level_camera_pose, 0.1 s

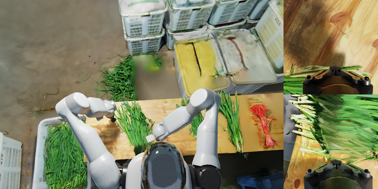R 92 1362 213, 0 100 0, -36 0 93, 0. L -249 1360 369, 0 100 -1, -53 1 85, 0. Camera 1371, -2 92 40, 100 2 0
R523841303500600500464500593000 L438840342500600499447501585000

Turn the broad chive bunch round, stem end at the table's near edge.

R522840302500600499465501594000 L439840345500600500449500586000
